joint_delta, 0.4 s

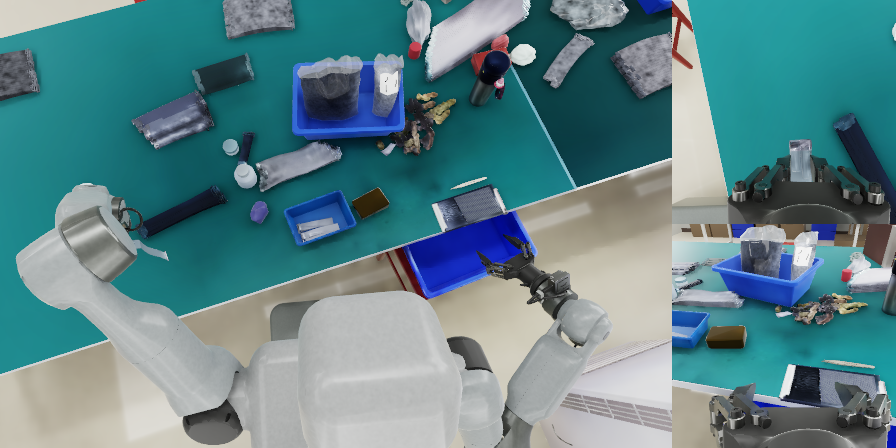R joints 84 -73 -86 117 5 -30 -80, 304 -437 196, 75 35 -56, 42 -91 -1, 89. L joints 96 74 1 -101 126 14 -30, 382 525 250, 1 26 -97, 100 -5 0, 23. Camera 55 -4 1326, 29 -2 -96, -9 -100 -1

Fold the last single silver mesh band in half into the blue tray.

L500512485494447468476493
